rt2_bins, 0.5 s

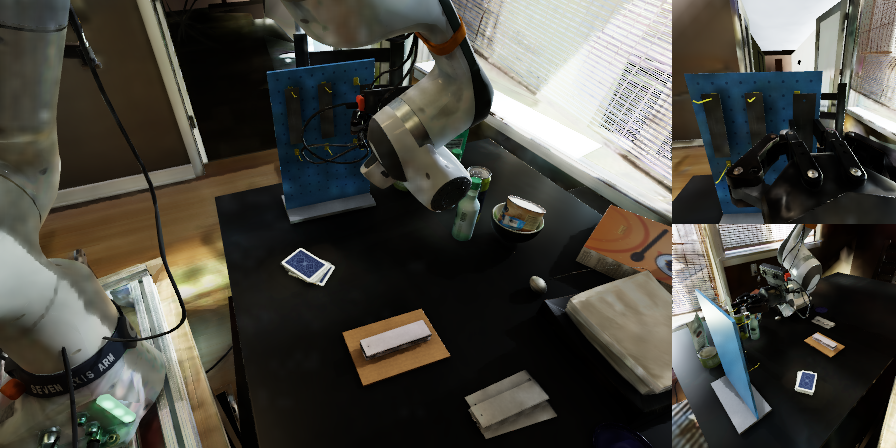R 605 230 299, 23 97 0, 97 -23 0, 31. Camera 160 -400 626, 37 66 -65, 86 -51 -2

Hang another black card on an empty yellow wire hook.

0 130 135 128 128 128 128 255
